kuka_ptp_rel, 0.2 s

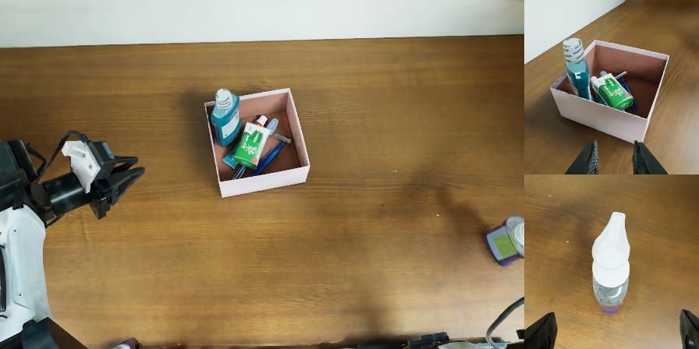R joints -85 95 79 -85 -48 -103, 149 -501 204, 73 18 -67, 25 -97 2, 69. L joints 25 84 62 -48 69 71, 328 229 232, 51 -79 -34, -84 -54 -1, 20. Camera 39 35 907, 37 -2 -93, -4 -100 1

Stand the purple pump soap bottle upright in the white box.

R: PTP_REL {A1 2.35, A2 -1.43, A3 -7.10, A4 5.96, A5 -0.34, A6 2.96}
R: GRIP(80.2)
L: GRIP(19.5)
